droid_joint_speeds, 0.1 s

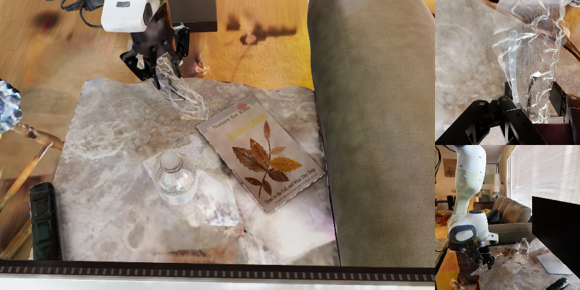R joints 2 44 0 -150 -13 202 -20, 379 65 66, 12 11 -99, -57 82 2, 47. Camera 806 152 575, -46 2 -89, 4 100 0

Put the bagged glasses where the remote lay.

[-0.01, 0.13, 0.01, -0.01, 0.31, 0.15, 0.29, 0.93]
